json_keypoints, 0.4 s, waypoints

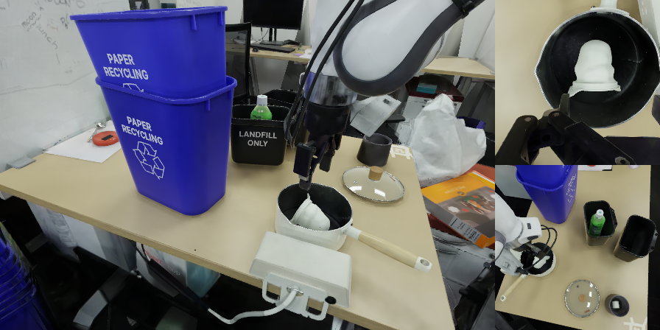R 522 106 148, -1 -1 -100, -20 98 0, 82. Camera 258 506 468, 65 -54 -54, -63 -78 2
{"arm": {"points": [522.8, 106.8, 268.5, 531.7, 55.9, 148.7, 511.3, 156.2, 148.3]}}

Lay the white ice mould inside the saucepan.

{"arm": {"points": [519.6, 103.3, 282.9, 527.9, 47.6, 164.0, 505.4, 153.4, 162.0]}}
